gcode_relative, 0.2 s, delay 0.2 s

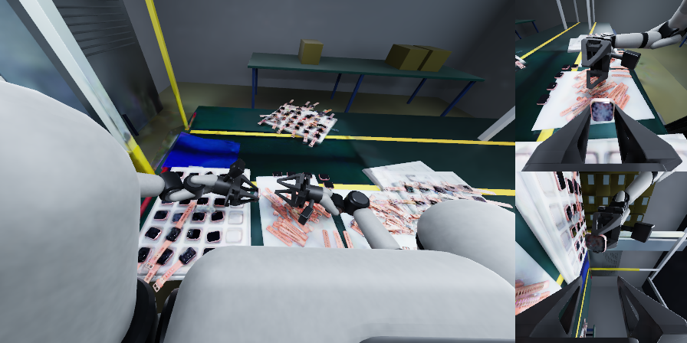R 410 -28 143, 22 97 -1, 0 1 100, 56. L 382 50 137, 1 -94 -34, -100 -1 1, 36. Base. Camera 60 56 567, 70 -2 -71, 1 -100 4

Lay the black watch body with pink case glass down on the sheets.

T1 G91 G1 X-0.1 Y3.0 Z-0.2 A0.0 B0.0 C0.0 S56.9
T2 G91 G1 X6.2 Y-2.0 Z1.6 A-2.2 B-0.2 C0.0 S24.8
